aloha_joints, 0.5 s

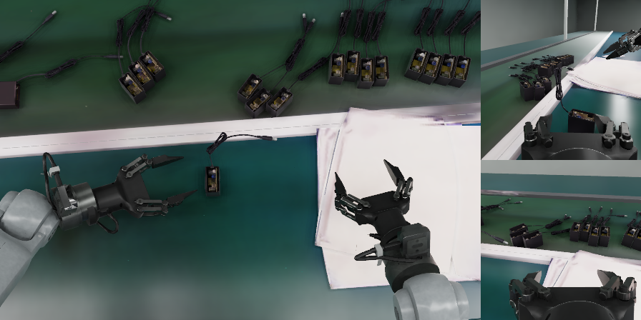R joints -95 80 33 120 6 -30 -6, 416 -205 103, 81 15 -57, 18 -98 0, 89. L joints 31 -40 41 -69 -45 -26 40, 437 104 64, 28 -91 -29, -95 -31 4, 67. Camera 166 25 1252, 24 -2 -97, -8 -100 0
[0.541, -0.698, 0.711, -1.211, -0.792, -0.449, 0.699, 0.75, -1.652, 1.391, 0.569, 2.086, 0.105, -0.528, -0.111, 1.00]

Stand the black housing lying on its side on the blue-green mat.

[0.762, -0.605, 0.646, -1.878, -0.926, 0.179, -0.290, 0.59, -1.652, 1.391, 0.569, 2.086, 0.105, -0.528, -0.111, 1.00]
